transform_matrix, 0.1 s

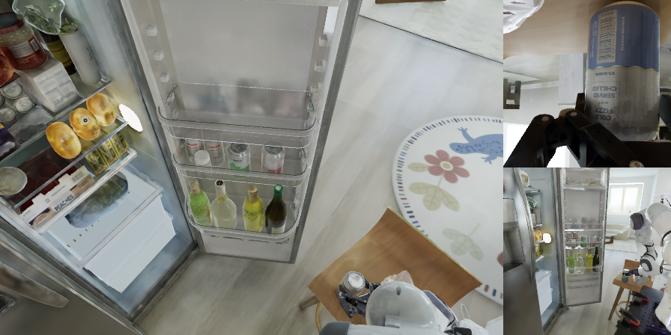R 391 -479 686, 84 -24 -48, 28 96 1, 73. Camera 299 -35 1710, 50 -35 -79, -58 -82 0
matrix: -0.463 0.279 0.841 0.391 0.144 0.960 -0.239 -0.479 -0.875 0.011 -0.485 0.686; gripper: 0.073

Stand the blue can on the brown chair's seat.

matrix: -0.469 0.276 0.839 0.390 0.140 0.961 -0.238 -0.479 -0.872 0.005 -0.489 0.682; gripper: 0.079
